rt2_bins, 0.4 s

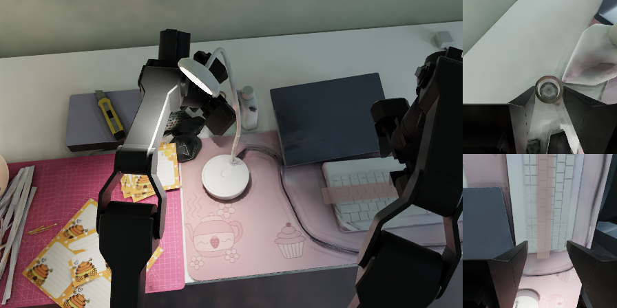R 339 -344 121, 0 -1 -100, -100 1 0, 52. L 585 -50 43, 40 -49 -78, -84 -53 -10, 31. Camera 46 -23 773, 48 -5 -88, -11 -99 0

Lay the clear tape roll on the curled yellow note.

0 128 128 128 128 128 128 100 128 128 131 128 128 128 187
